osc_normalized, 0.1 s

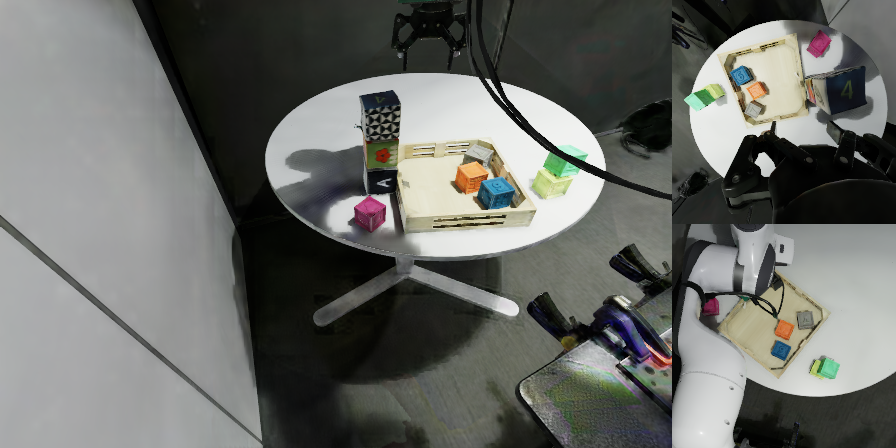R 722 83 287, 0 -1 -100, 61 79 -1, 87. Camera 139 542 568, 66 -24 -71, -42 -90 -9

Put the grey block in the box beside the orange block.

[-0.047, -0.142, -0.074, -0.005, -0.002, -0.124, -0.59]
